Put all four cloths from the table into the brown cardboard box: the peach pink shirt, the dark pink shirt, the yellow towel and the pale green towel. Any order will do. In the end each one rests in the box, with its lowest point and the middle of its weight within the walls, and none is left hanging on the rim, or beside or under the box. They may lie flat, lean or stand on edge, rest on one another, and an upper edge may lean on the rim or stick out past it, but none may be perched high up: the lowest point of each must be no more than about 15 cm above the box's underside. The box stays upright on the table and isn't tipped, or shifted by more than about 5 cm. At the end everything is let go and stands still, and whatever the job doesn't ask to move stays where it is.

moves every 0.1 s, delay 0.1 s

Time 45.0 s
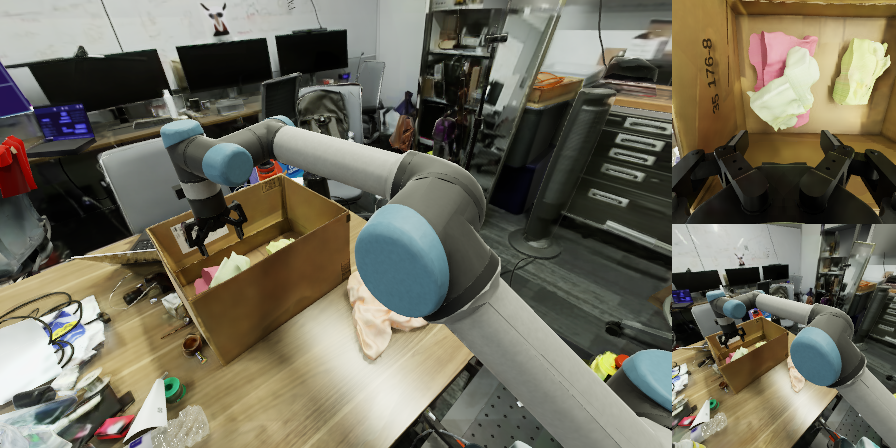C537 R420626389500600500574500567085

hold
hold
hold
hold
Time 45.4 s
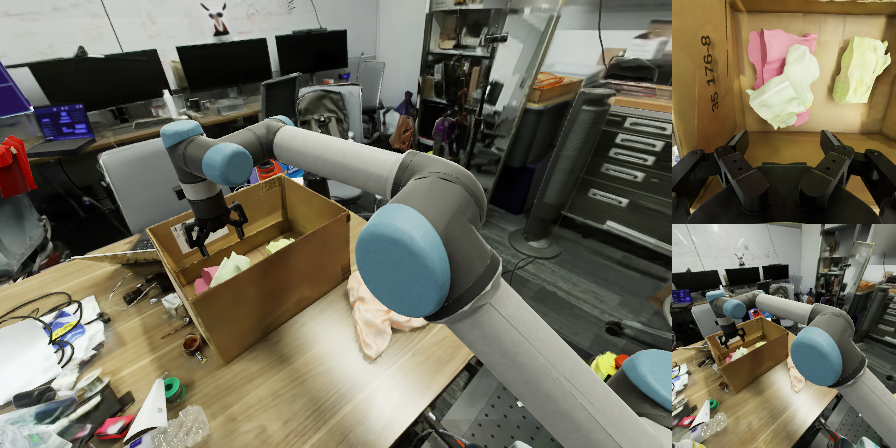C537 R420626388500600500574500567085

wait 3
R496510500506490505487
R493521499512480510487
R491531498517470515487
R490537497521464518490
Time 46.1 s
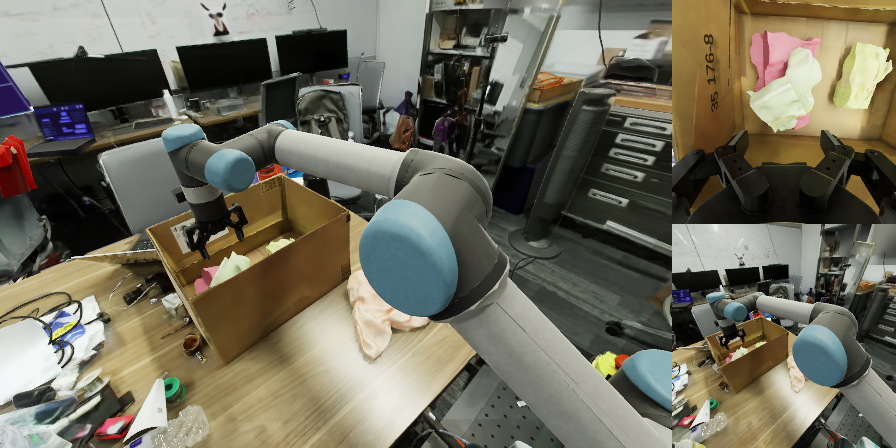C537 R419630388493599507564499577074

R489543498521464518500
R488546498520465517500
R486552502515475512500
R484556505510483508500
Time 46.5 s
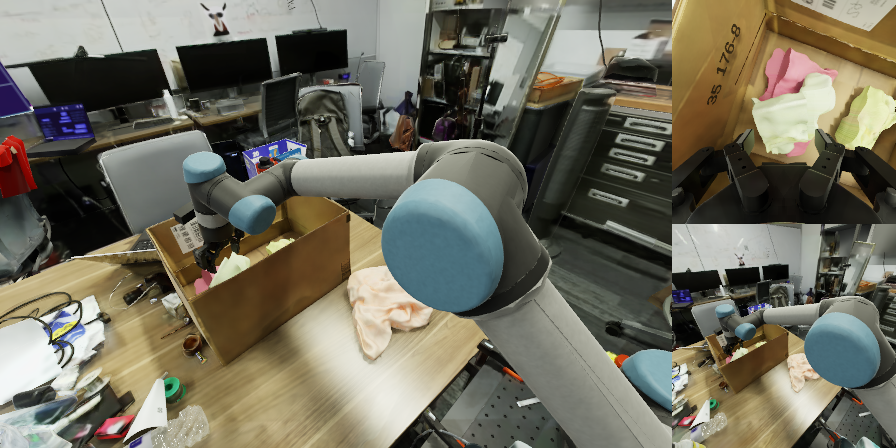C537 R416641388475595518541493591072

R485553507506491505500
R486551508503495502500
R488546507
R490542507
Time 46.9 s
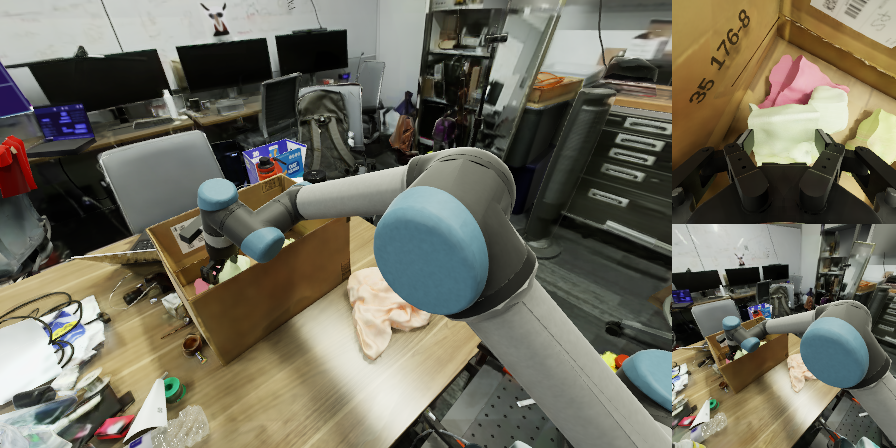C537 R413651390471594520537491593072

R492531505500499500460
R494522503499500500460
R496515502499500500460
R498510501
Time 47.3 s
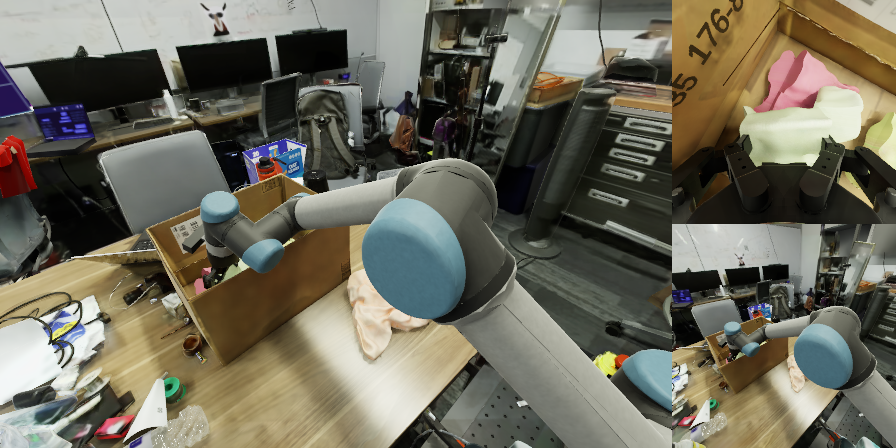C537 R411657391471594520536491593055

R499507501500500500460
R499506501500500500460
R499505501500500500460
R500504501500500499460
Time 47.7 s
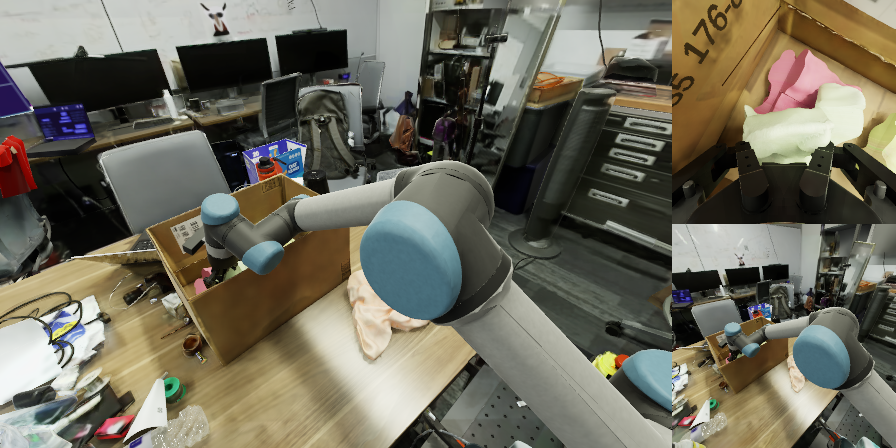C537 R411658391471593520536491593050

R500503501
R501502500
hold
hold
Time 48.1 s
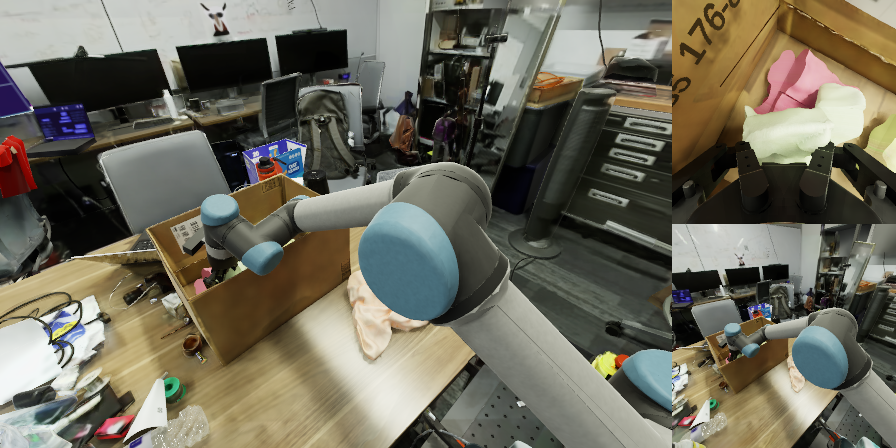C537 R410658391471594520536491593050

R501495501
R501488503
R501475507
R500463511
R500455514
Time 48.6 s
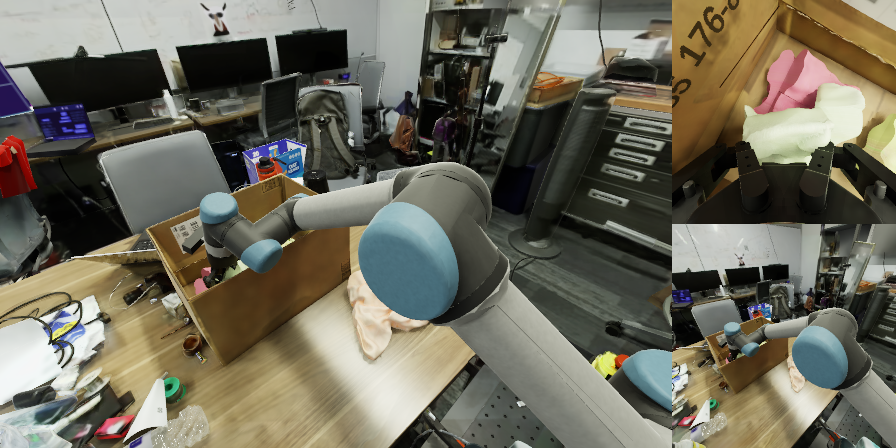C537 R410656392472594520536491593050

R500450515
R500458511
R500468508
R500477505
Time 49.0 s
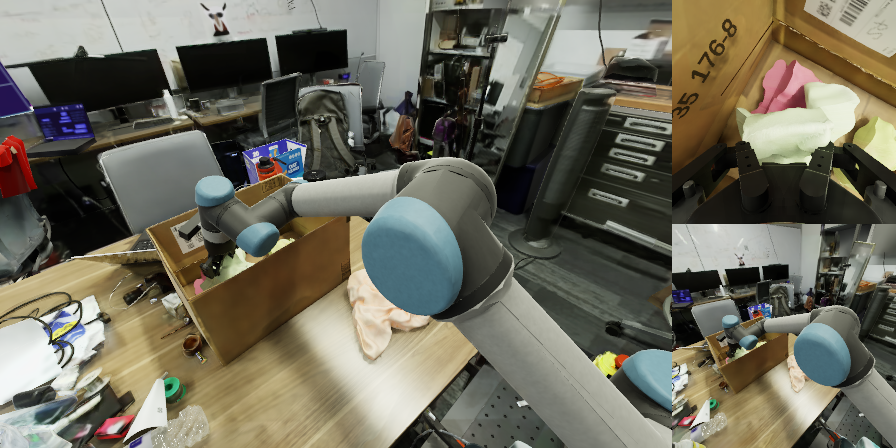C537 R410648395472594520536491593050

R501483503
R501486502
R501488501
R500489501
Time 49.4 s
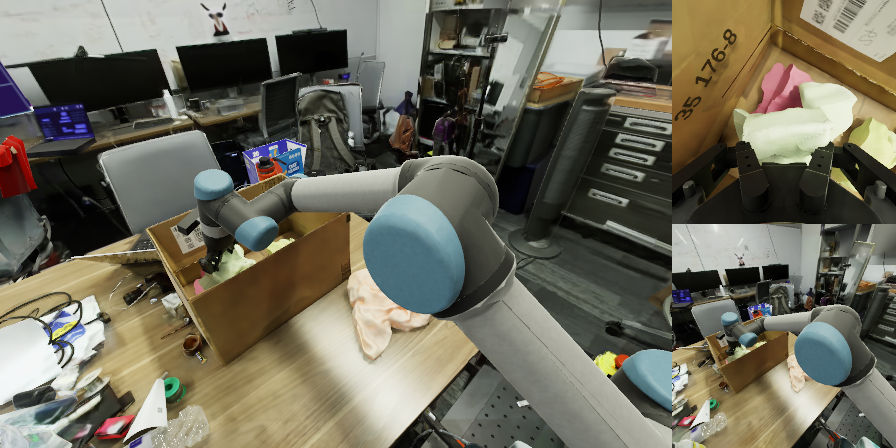C537 R410646396472594520536491593050

R500492500
R500496500
hold
hold
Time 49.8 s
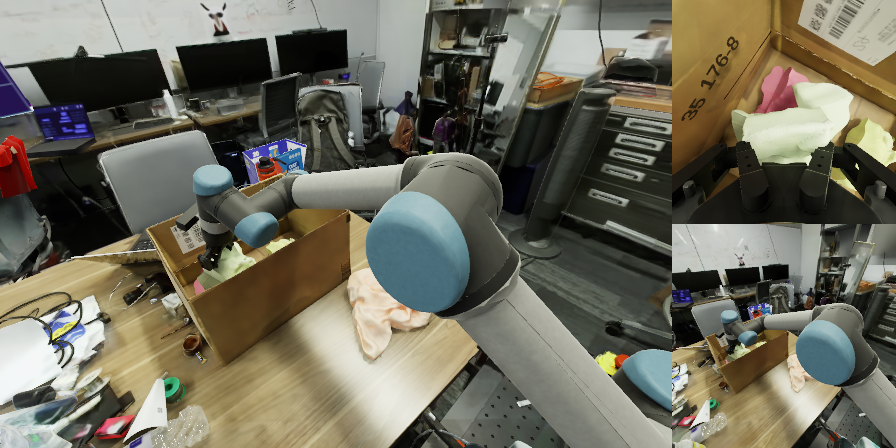C537 R410643396472594520536491593050

R500502500
R500503500
R500503500
R500503500
R500503500
R500503500
R500503500
R500503500
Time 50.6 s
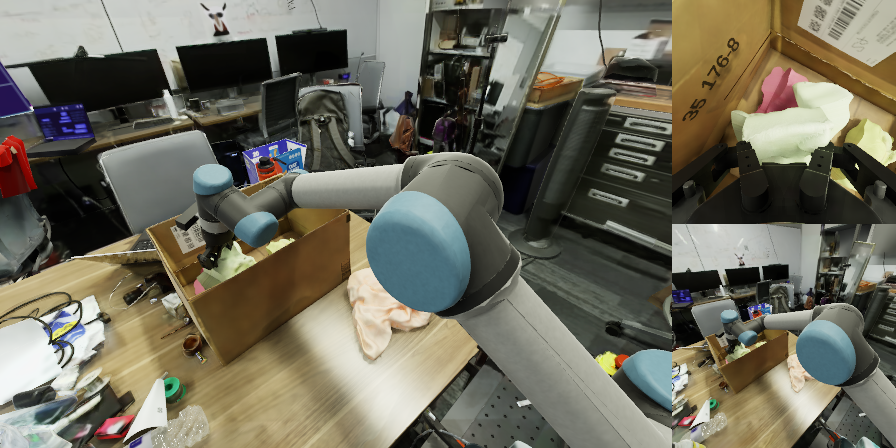C537 R410643396471594520536491593049

R500503499
R500503499500500500460
R500502499500500500464
R500502499500500500468
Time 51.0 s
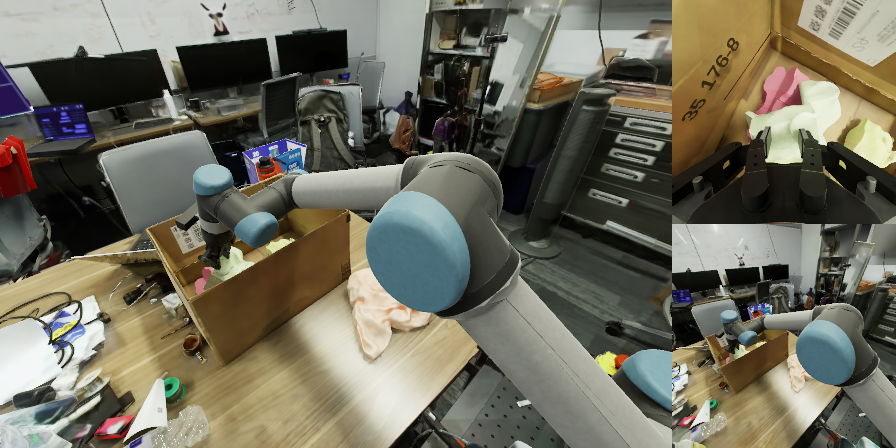C537 R410643396471594520536491593032

R501501499500500500468
R501501499500500500468
hold
hold
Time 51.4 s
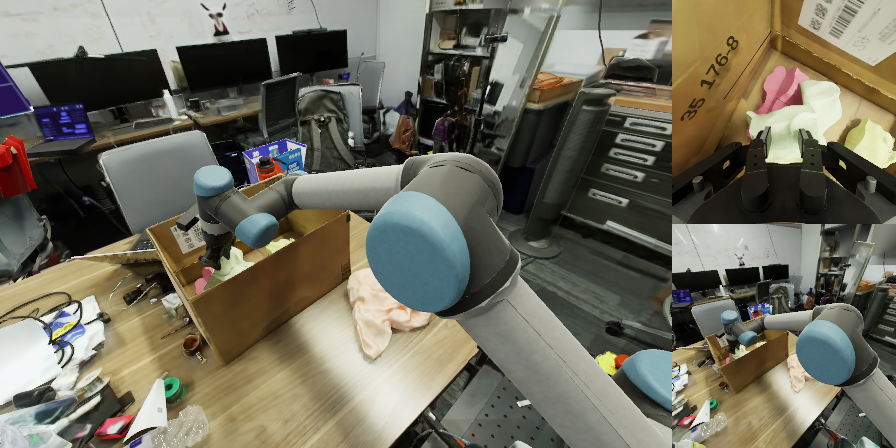C537 R410644396471594520536491593032

hold
R500498500
R499497500
R499497501
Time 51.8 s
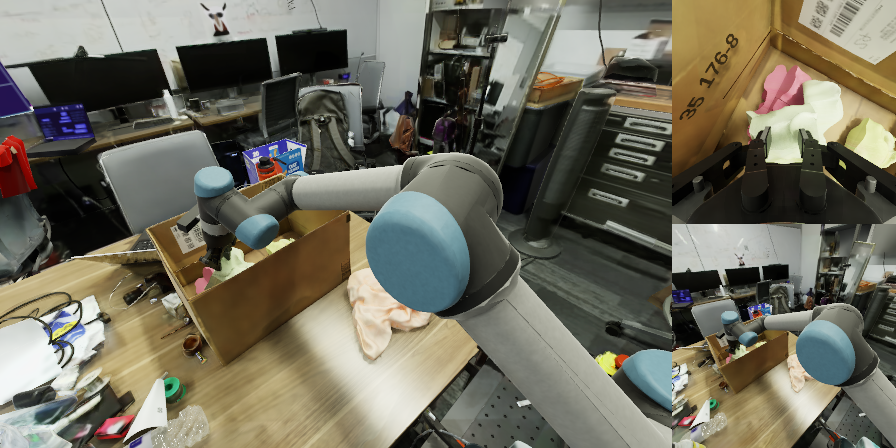C537 R410644396472594520536491593032

R499497501
R499503503
R499509505
R499516507
R498522509
R498526511
R499527511
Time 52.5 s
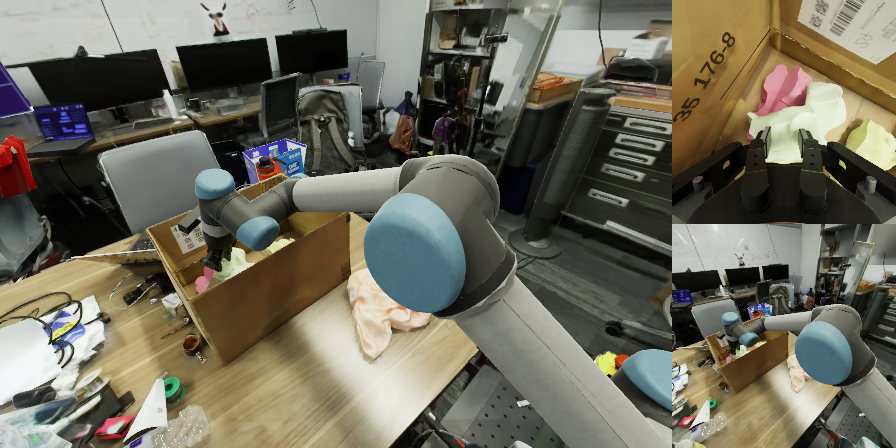C537 R410647397471594520536491593032

R499522509499500500540
R500517507499500500540
R501513504499500499540
R501512503499500499540
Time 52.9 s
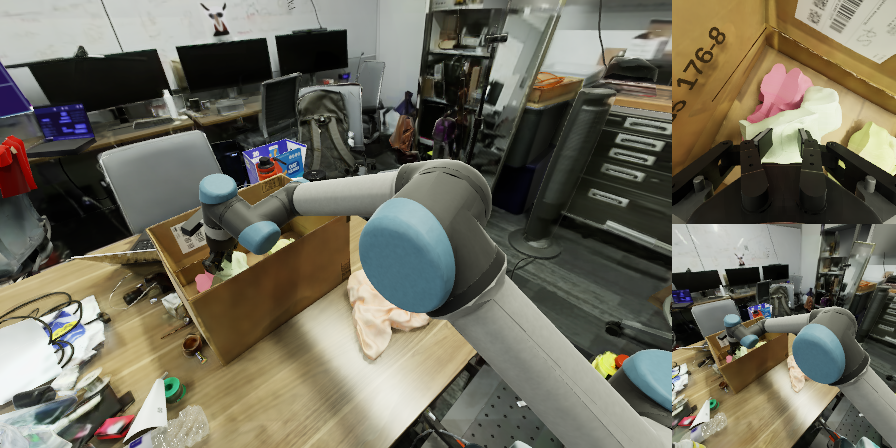C537 R409650399470593520536491593035

R502511502499500499536
R501508502500500499521
R501506501500500499507
R501504501
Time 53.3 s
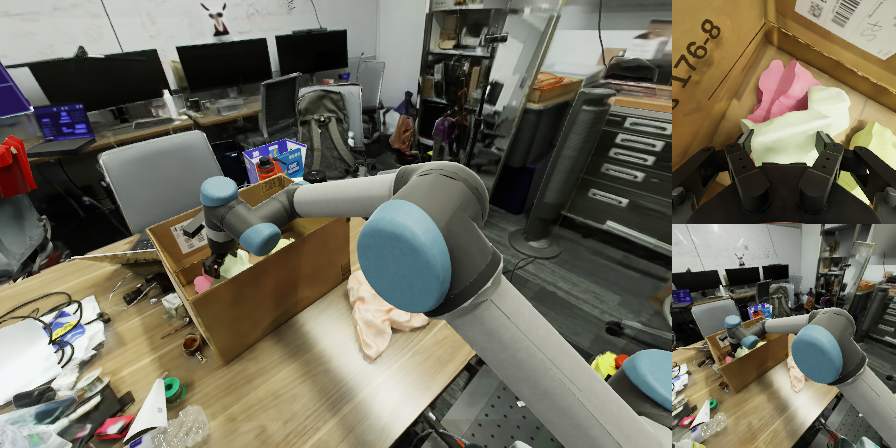C537 R410652399471594520536491593071

hold
hold
hold
R500498500
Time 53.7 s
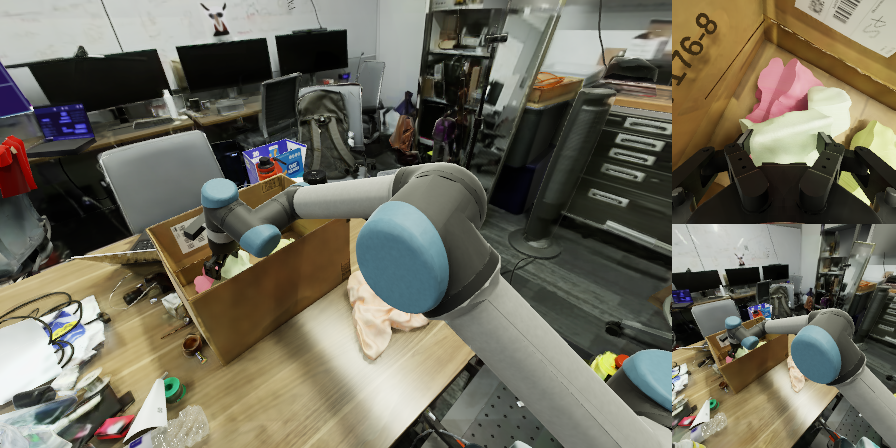C537 R410653399472594520536491593071

R500498500
R500498500
R499498500
R499498500
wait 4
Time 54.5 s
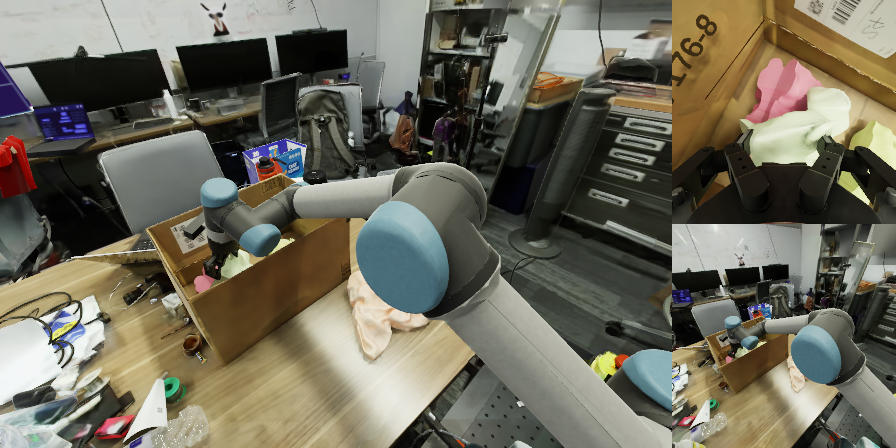C537 R410653400472594520536491593071

hold
hold
hold
hold
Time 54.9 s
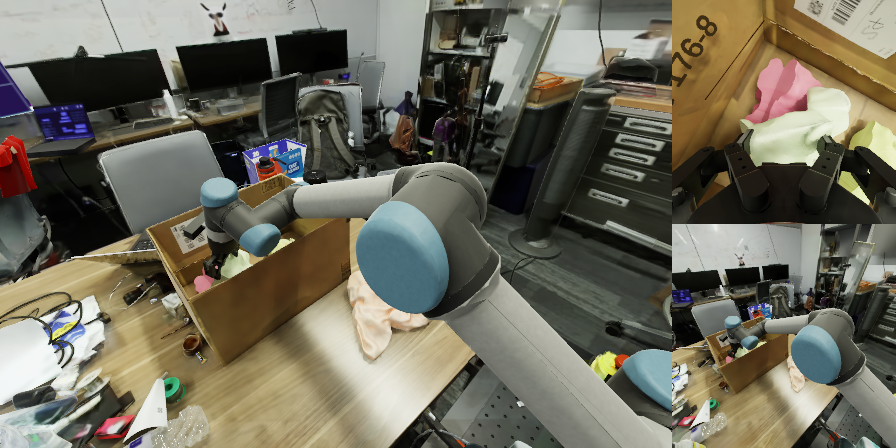C537 R410653400472594520536491593071

R502486497498499499500
R504471495497499497500
R508447491495499495500
R510426489494499493500
R516411487492499491500
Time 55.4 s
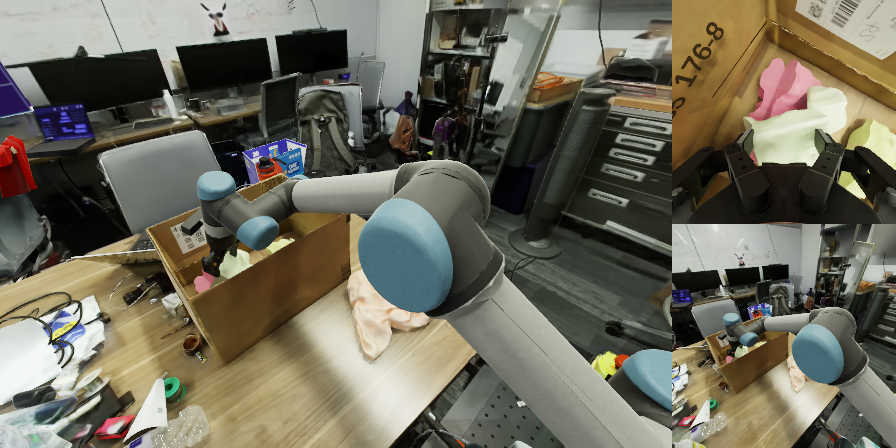C537 R411646398475595517535493593071

R521401485491499489500
R537403483491502489490
R551407482490505489490
R570425482492512492490
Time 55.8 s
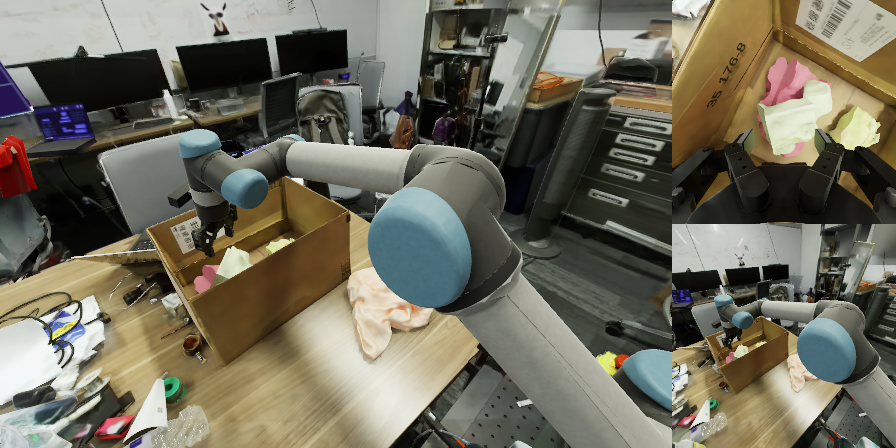C537 R417624395484598510535496594071

R584442483493519494490
R596463485495524496500
R603479486496526497500
R607493486496527497500
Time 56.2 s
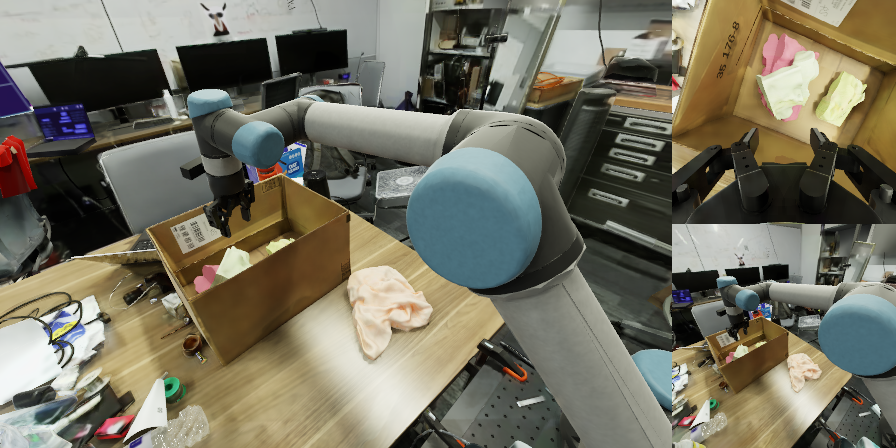C537 R437611391490599506549499587061

R609503487496528498500
R609513487497528498500
R608520487497528498500
R606528487497528498500
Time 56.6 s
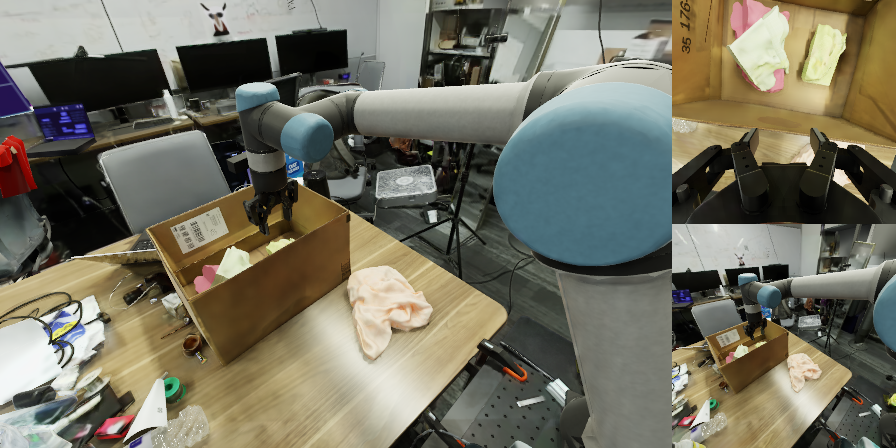C537 R463612389494600505568501573061

R604535487497528498500
R601542488497527498500
R599547488497527498500
R597551488497527498500
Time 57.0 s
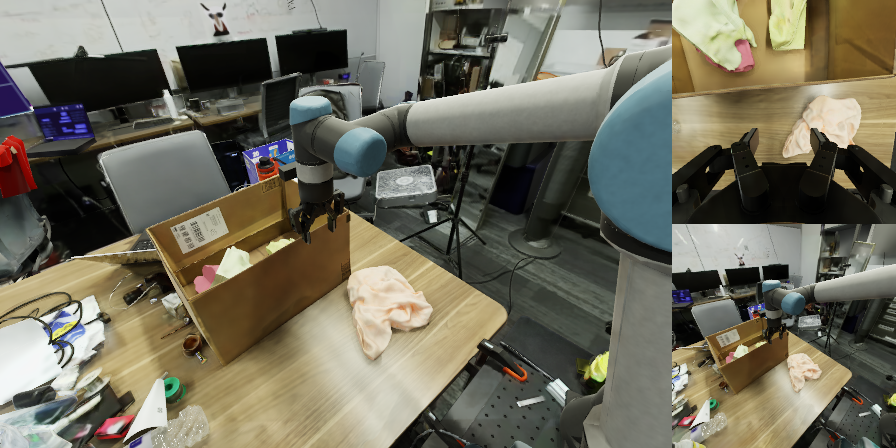C537 R487620386496600503583501556061

R596553488497527498500
R593553488497527498500
R590552488497526498500
R577545490498522498500
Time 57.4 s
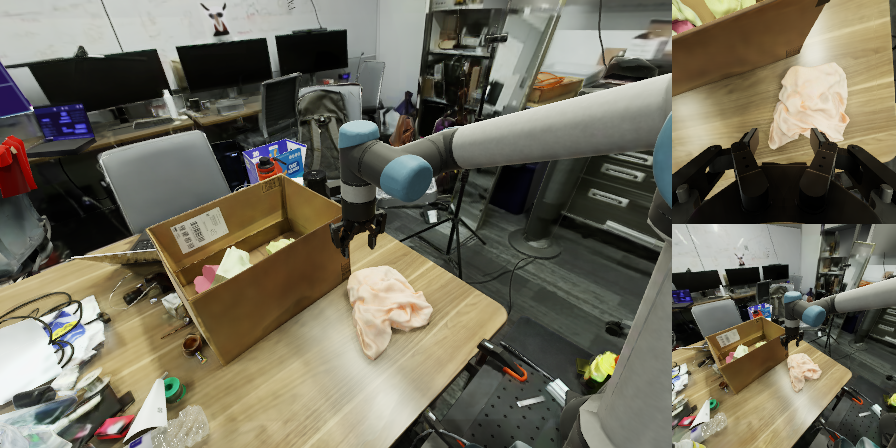C537 R510633384499600501593501536061

R566538491498519499500
R546526493499513499500
R529516495499508500500
R516509497500505500500
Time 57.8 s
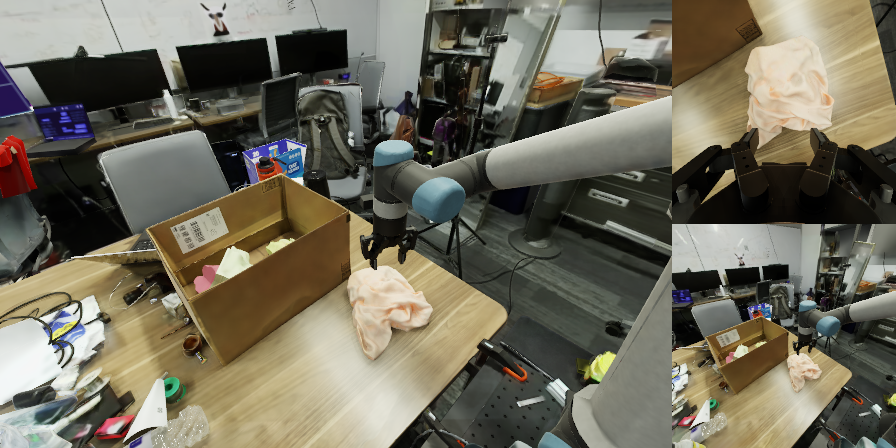C537 R524642382500600500598500522061

R508504498
R504502499
R503501499
hold
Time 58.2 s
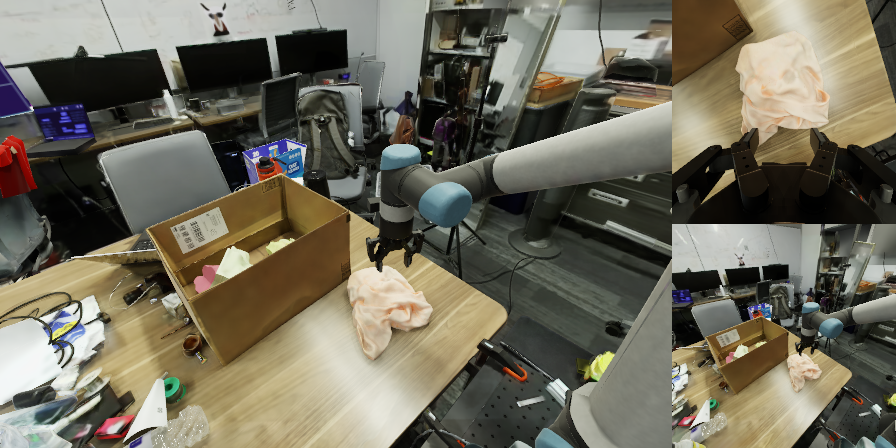C537 R526643382500600500598500520061

hold
hold
hold
hold
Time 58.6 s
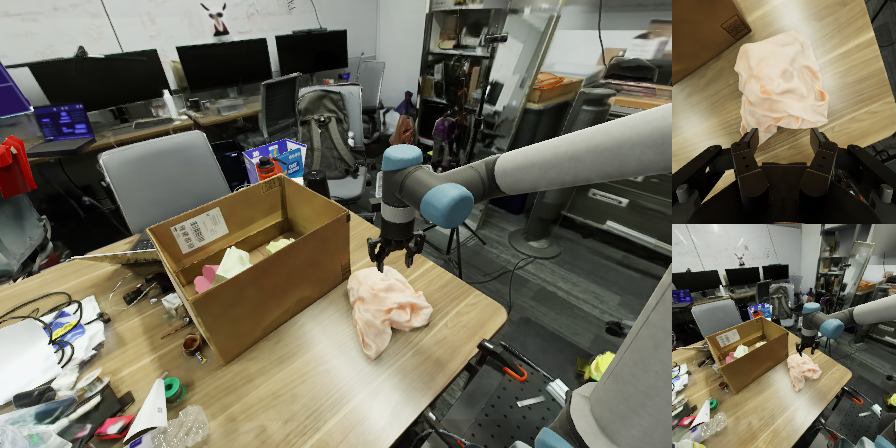C537 R527643382500600500598500519061

hold
R498516507
R498533514500499499500
R497556522
R497575527
R497584523
R498588517
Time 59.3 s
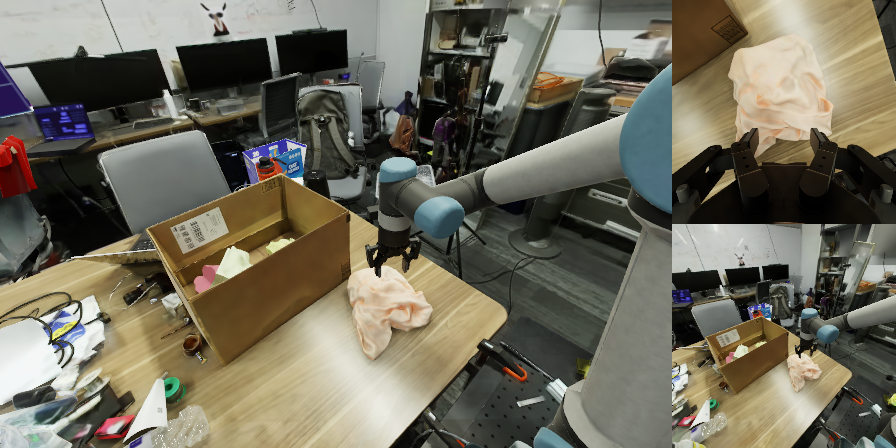C537 R526656388500600501598500520061

R499581510
R500572505
R501560501
R501551500
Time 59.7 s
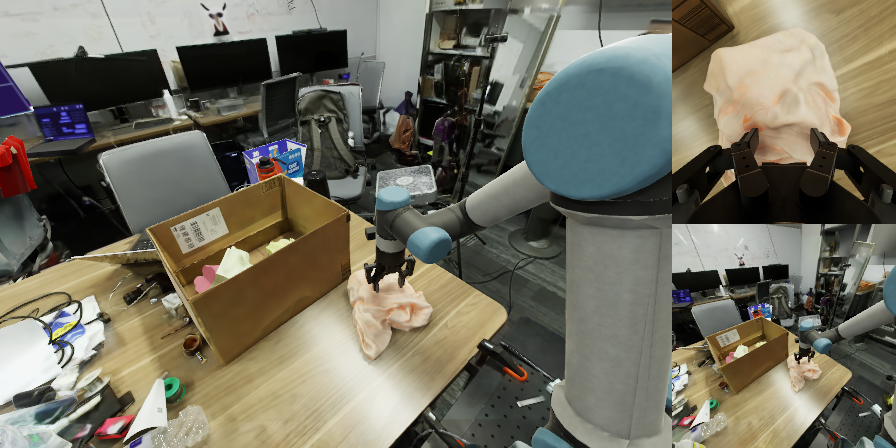C537 R525674390500600501598500520061

R501536499499499500460
R501524499499499500460
R501515498499499500460
R501509498
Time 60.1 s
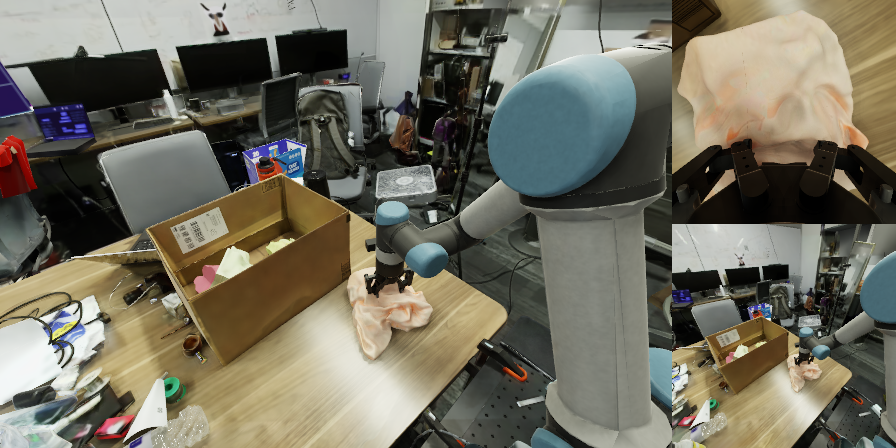C537 R525682391500600500598500520050

R501506498499500500460
R500504499499500500463
R500502499499500500466
R500502499499500500466
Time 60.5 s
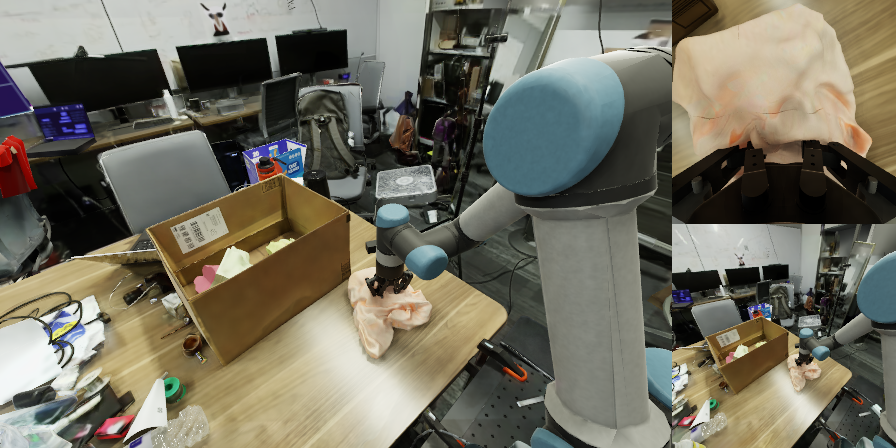C537 R525683390500600500598500521034

R500501499499500500466
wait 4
R500492499
R500483499
R500464499
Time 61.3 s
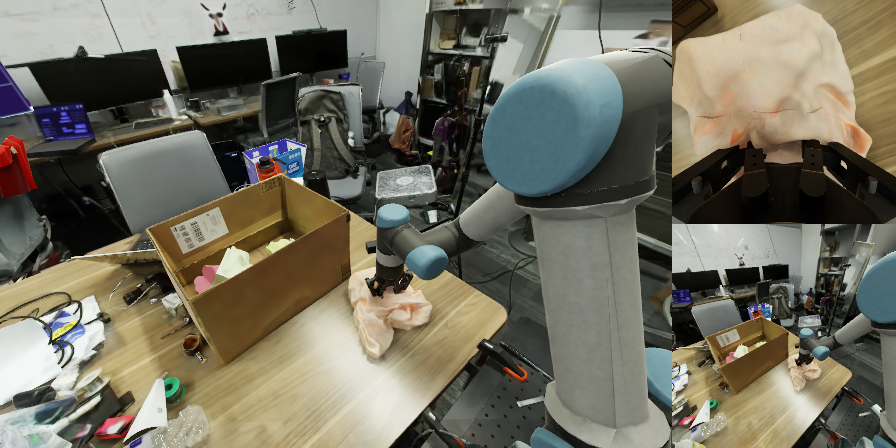C537 R526683390500600500598500521033

R500447500
R499431501500500500468
R499419501501500500468
R499421501501500500468
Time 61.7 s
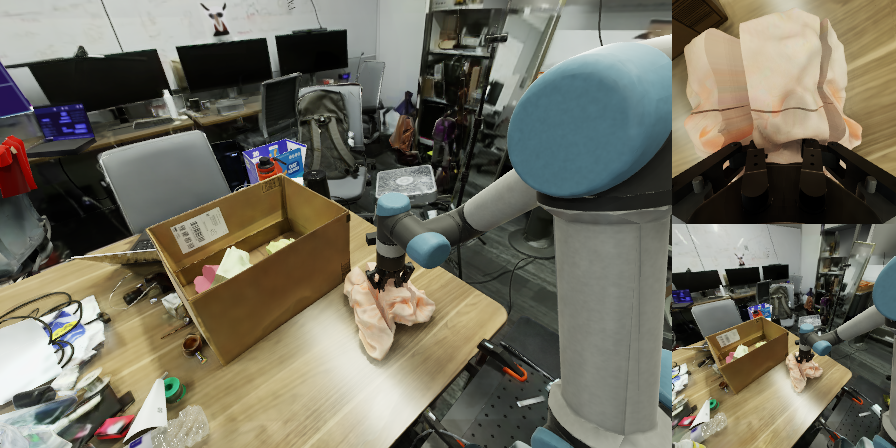C537 R526668390501600499598500521032

R499425501
R499444501
R499462501
R499476501
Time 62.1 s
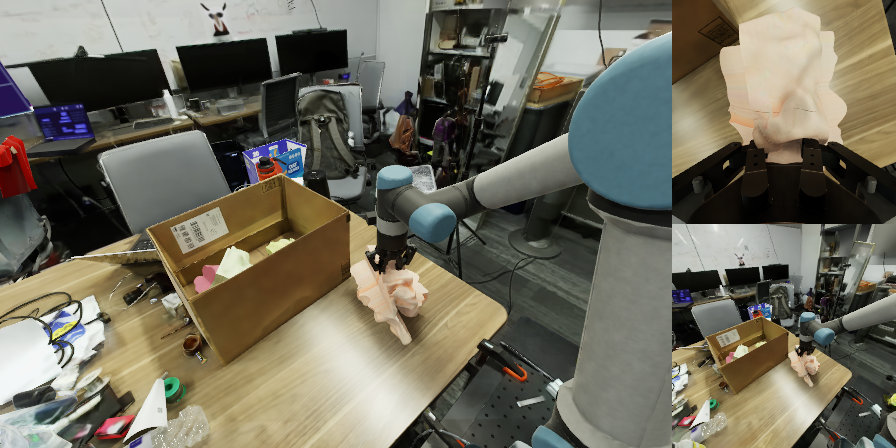C537 R526656390501600499598500521032

R499486501
R498490501
R498493501
R498494501
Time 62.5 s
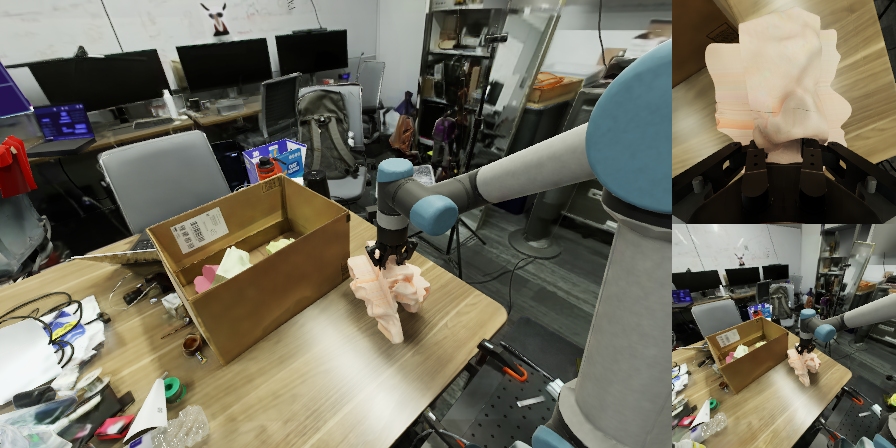C537 R526653390501600499598500521032

R499496501
R499498500
hold
hold
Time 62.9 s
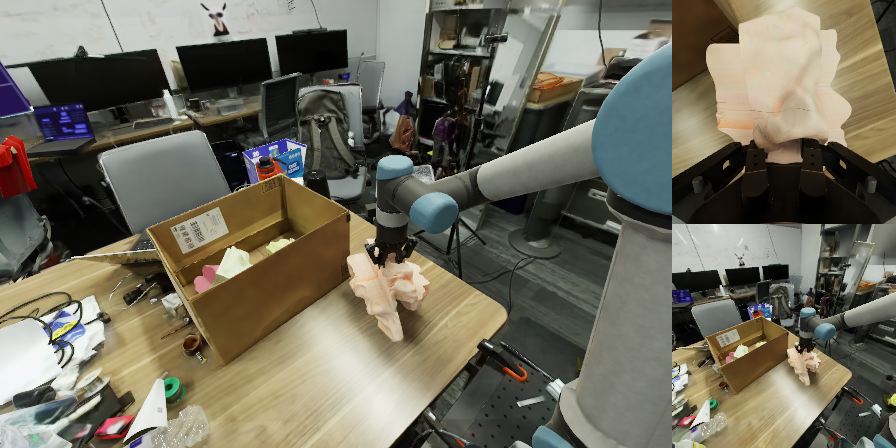C537 R525652390500600500598500521032

hold
hold
hold
hold
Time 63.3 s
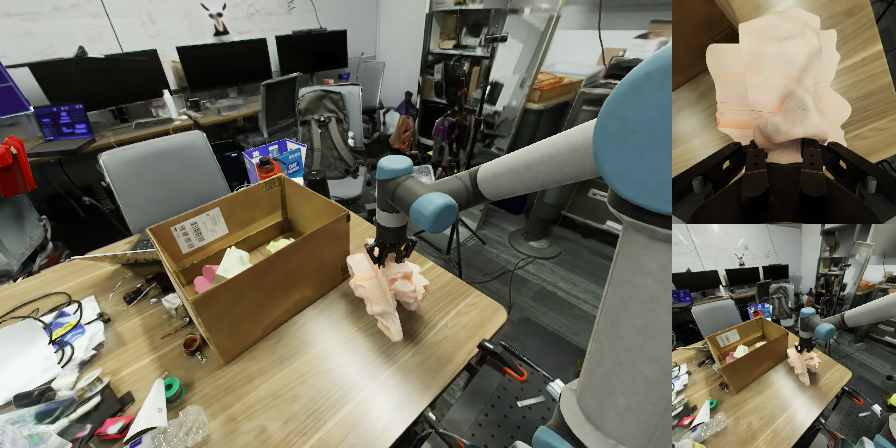C537 R525652390500600500598500521032

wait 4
R501486499500498501490
R501470499501497501490
R501443500502495502490
R501421501504493503490
R501403502505491503490
R500393502505490504490
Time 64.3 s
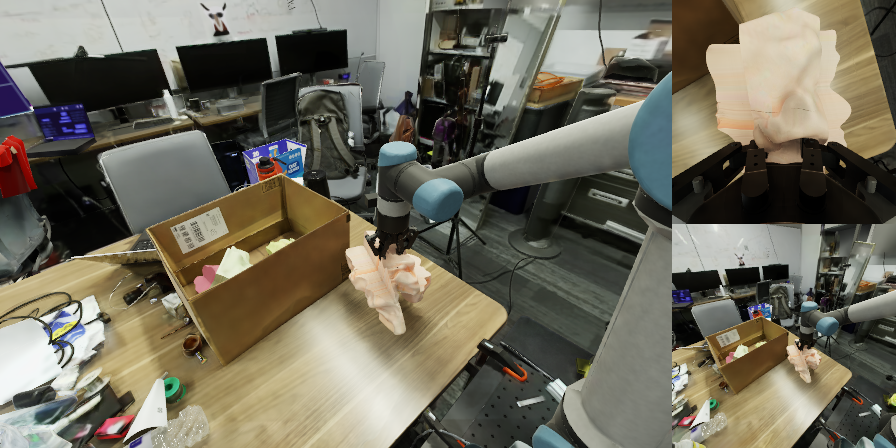C537 R525639390499600501597501525032

R498387503506489504490
R495385504506489504490
R485386509507488504490
R476389514507488504490
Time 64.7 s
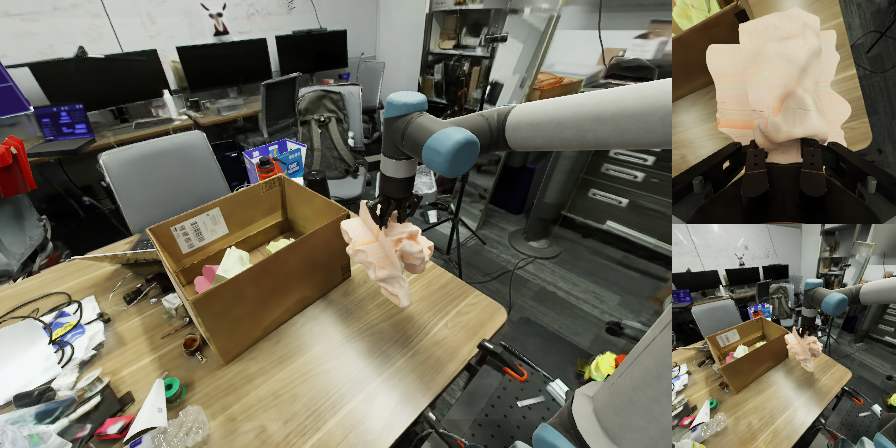C537 R524609392495600506594503535032

R459400523508487505490
R444410530508486505490
R429429538508486505490
R418446544507486504490
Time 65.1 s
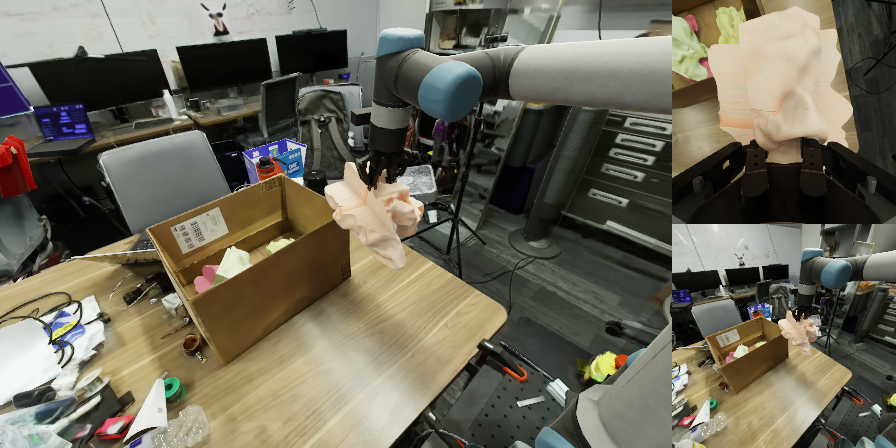C537 R514589397491599511590504544032

R410465548506487504490
R404480550506487504490
R401490552506488504490
R400497553506489504490
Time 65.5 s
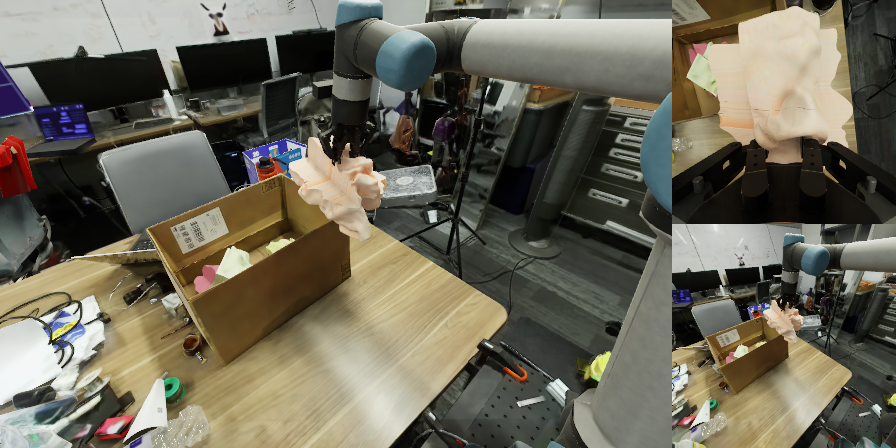C537 R492581409486598515584504554032

R399500553506489504490
R399501553505489503490
R401510552506488504490
R403519551506488504490
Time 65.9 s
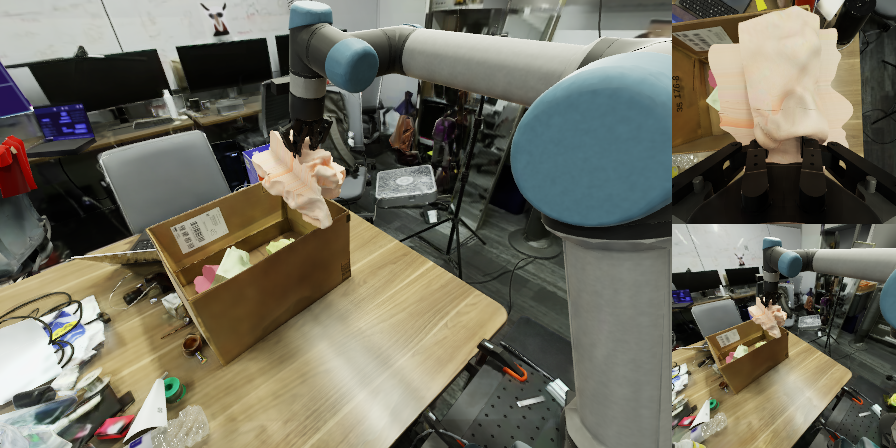C537 R468581422481597518579504561032

R418543542500490499490
R433564534495493493490
R455584522490496489490
R473598512488497486490
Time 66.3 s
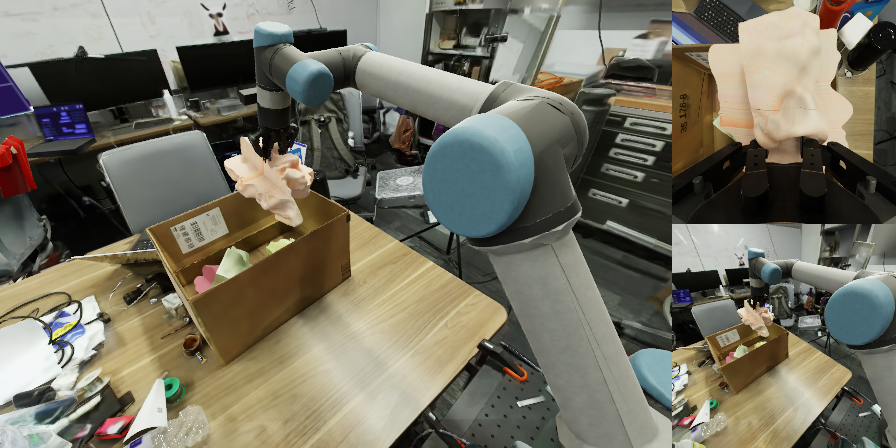C537 R449592432482597516574503567032

R486606506488499486490
R493610502488499487490
R496612502490499490490
R497612502492500492490
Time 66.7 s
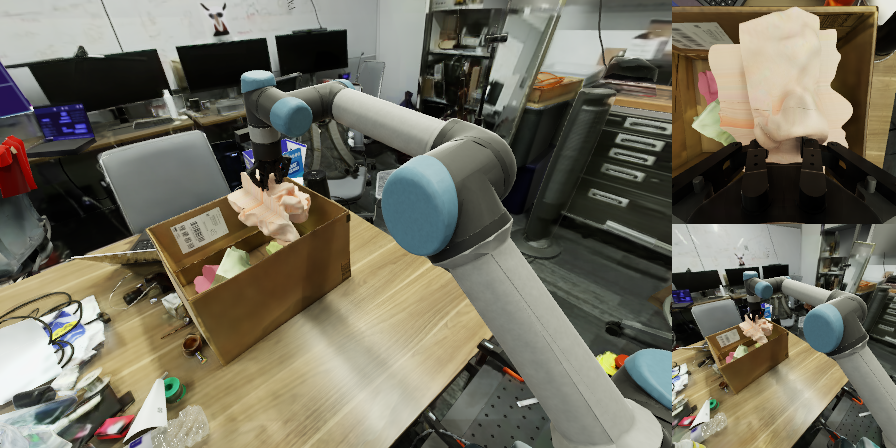C537 R445621433494600505574501568031

R498603502494500494490
R498595502496500495490
R499581501497500496490
R499569501497500497490
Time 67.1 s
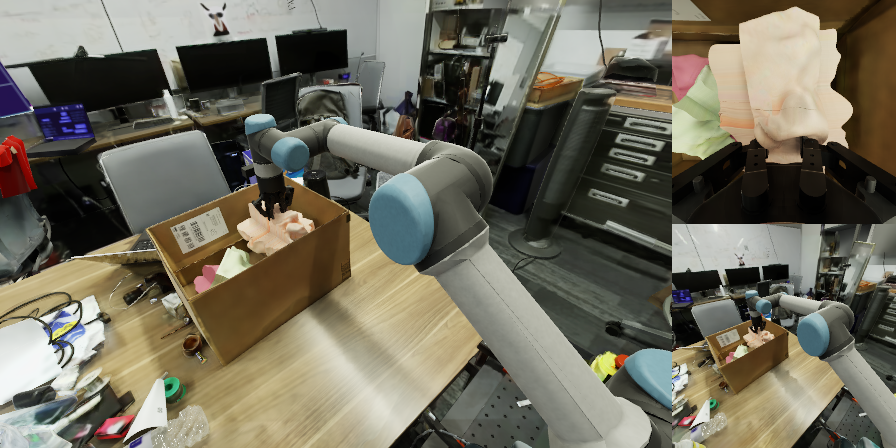C537 R445642434498600502574501568031

R499559501498500498490
R499552501
R499537500499500499540
R500526500499500499540
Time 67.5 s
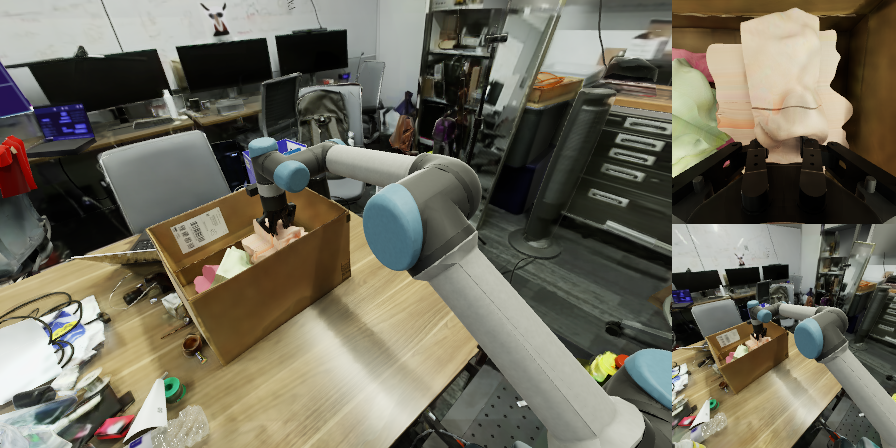C537 R444655434499600501574500568031

R500517499499500499540
R501513498498500498540
R502512498498500498540
R501508498499500499529
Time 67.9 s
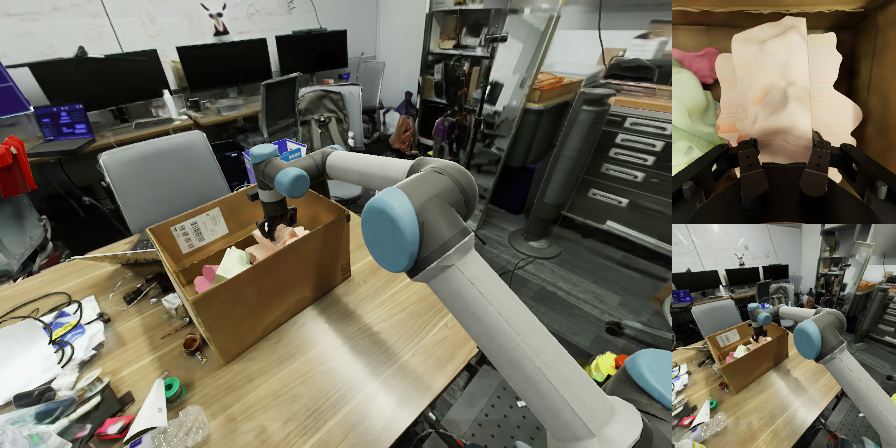C537 R444659434500600500574500568068

R501504499499500499514
R500501500500500500508
R500499500500500500505
R499498500
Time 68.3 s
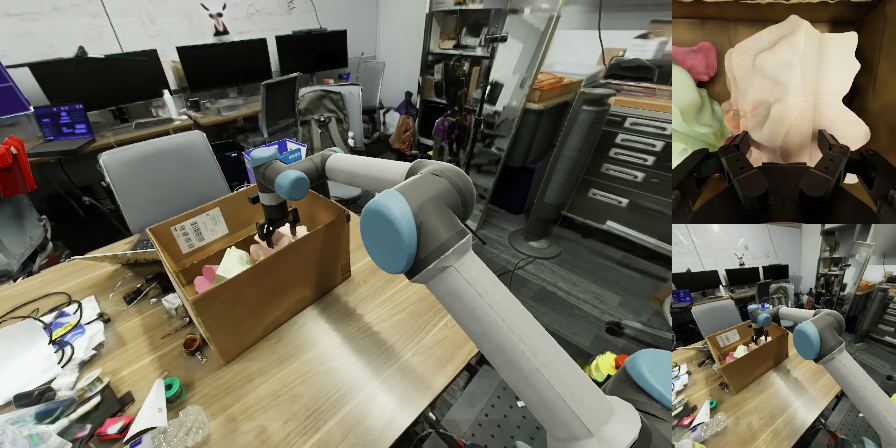C537 R445660434500600499574500568080

R499497500
R499497500
R499497501
R500497501
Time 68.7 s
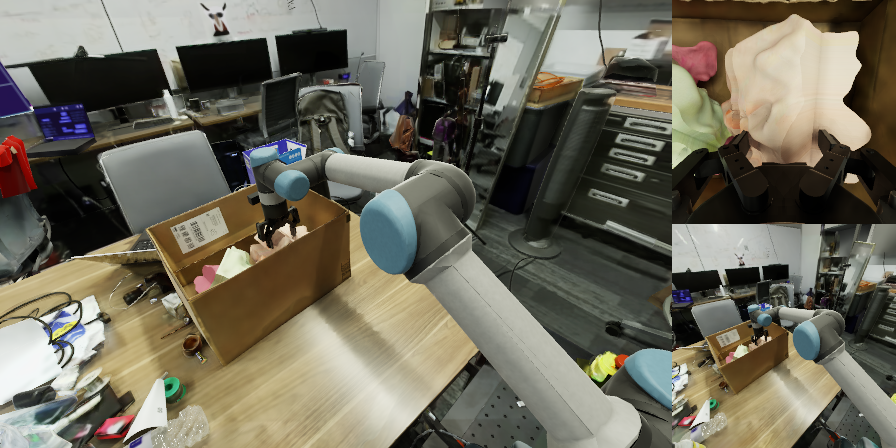C537 R445660434500600499574500568080

R500498501
hold
hold
hold
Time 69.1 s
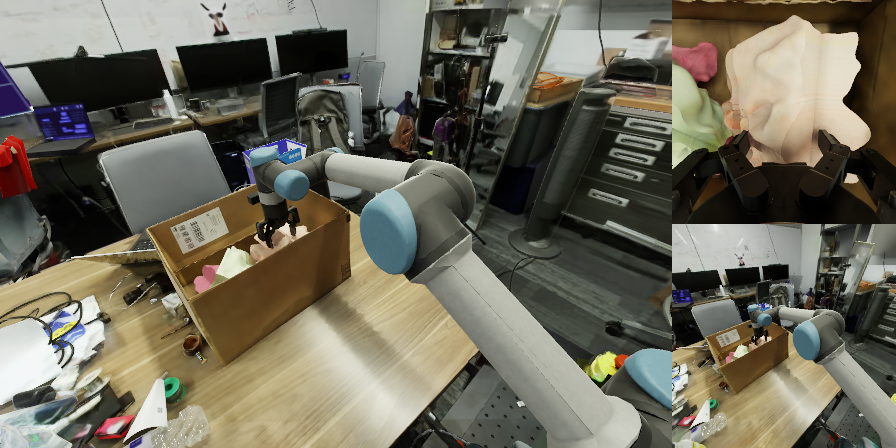C537 R444659434500600500574500568080

hold
hold
hold
hold
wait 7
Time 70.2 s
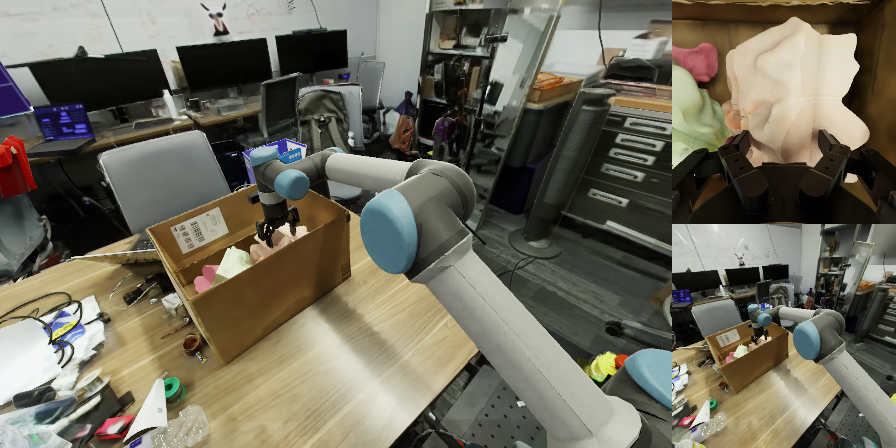C537 R445659434500600499574500568080

hold
hold
R501486498
R503472496
